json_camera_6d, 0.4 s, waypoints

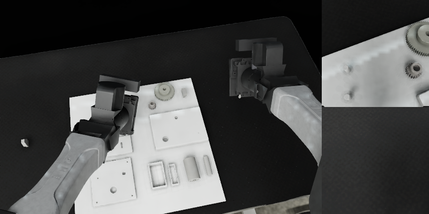R 229 -56 814, -6 -27 96, 100 -8 4, 49. L -100 41 788, 14 -24 96, 98 19 -10, 28. Camera 763, 0 -46 -89
{"right": {"position": [0.229, -0.056, 0.814], "rotation": [-0.062, -0.959, -0.276, 0.996, -0.076, 0.041], "gripper": 0.049}, "left": {"position": [-0.100, 0.041, 0.788], "rotation": [0.159, -0.952, -0.262, 0.977, 0.190, -0.097], "gripper": 0.028}}

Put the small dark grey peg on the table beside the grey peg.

{"right": {"position": [0.125, -0.040, 0.787], "rotation": [-0.225, -0.936, -0.272, 0.955, -0.268, 0.130], "gripper": 0.049}, "left": {"position": [-0.102, 0.059, 0.798], "rotation": [0.166, -0.959, -0.228, 0.976, 0.192, -0.098], "gripper": 0.028}}
